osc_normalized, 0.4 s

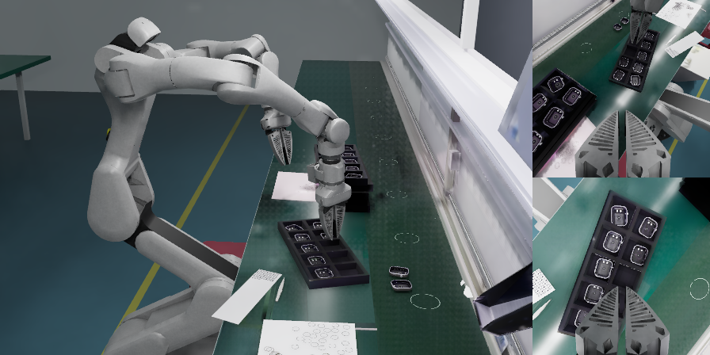R 561 -62 76, 5 10 -99, 78 62 11, 13. L 394 256 191, 23 -29 -93, -78 -62 0, 13. Camera 542 -1766 870, -10 93 -34, 99 10 0

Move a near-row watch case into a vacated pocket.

[-0.201, 0.107, 0.016, 0.092, 0.140, -0.185, 0.75, 0.000, 0.000, 0.000, 0.000, 0.000, 0.000, 0.76]
